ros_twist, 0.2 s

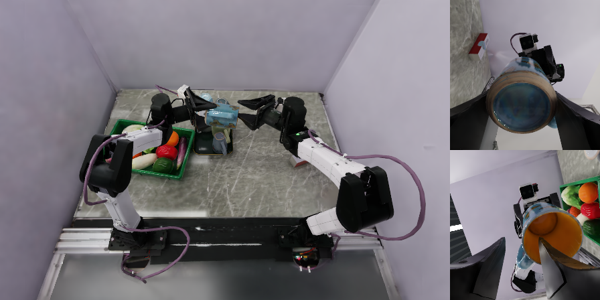R 387 -70 298, 68 72 -15, -26 5 -96, 51. L 399 32 258, 34 -94 -1, 2 0 100, 87. Camera -124 9 863, 51 -3 -86, -2 -100 2

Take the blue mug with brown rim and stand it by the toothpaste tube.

right_twist: {linear: {x: 0.018, y: 0.076, z: -0.003}, angular: {x: -0.01, y: -0.01, z: 0.02}}
right_gripper: {position: 0.050}
left_twist: {linear: {x: 0.000, y: 0.000, z: 0.000}, angular: {x: 0.00, y: 0.00, z: 0.00}}
left_gripper: {position: 0.046}
